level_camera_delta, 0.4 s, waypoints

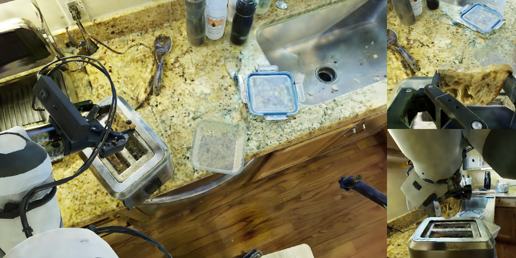R -166 602 274, 60 59 54, 67 0 -75, 78. Camera 883, 0 92 38, 100 0 0

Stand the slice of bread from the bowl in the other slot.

R503533503499500500501
